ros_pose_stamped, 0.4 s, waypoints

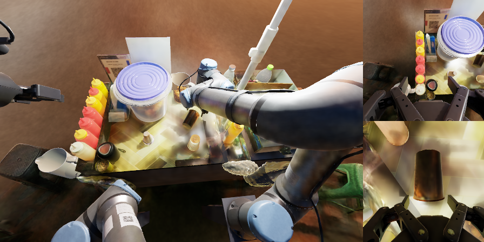R 541 -153 38, -18 12 -98, 57 82 0, 88. L 371 349 412, 49 -2 -87, -2 -100 2, 88. Camera 73 -6 752, 50 -8 -86, -9 -100 3
right_pose: {position: {x: 0.5407, y: -0.1531, z: 0.0376}, orientation: {x: -0.296, y: -0.949, z: -0.030, w: 0.103}}
right_gripper: {position: 0.0876}
left_pose: {position: {x: 0.3710, y: 0.3489, z: 0.4117}, orientation: {x: 0.968, y: -0.007, z: 0.251, w: 0.010}}
left_gripper: {position: 0.0876}

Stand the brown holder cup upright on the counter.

right_pose: {position: {x: 0.5399, y: -0.1527, z: 0.0264}, orientation: {x: -0.296, y: -0.949, z: -0.029, w: 0.104}}
right_gripper: {position: 0.0875}
